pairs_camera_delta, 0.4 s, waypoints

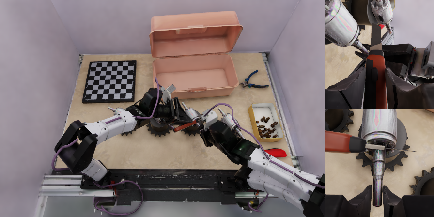R 183 111 933, -36 -31 88, 86 -46 19, 16. L 105 51 882, 91 6 41, 41 -34 -85, 31. Camera 977, -3 -47 -88

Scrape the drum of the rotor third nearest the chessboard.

R: position x=+0 y=+0 z=+0 rotation rx=+0.0 ry=+0.0 rz=-0.1 grip=-16 | L: position x=-33 y=-45 z=+11 rotation rx=+1.3 ry=-4.1 rz=-7.4 grip=-31
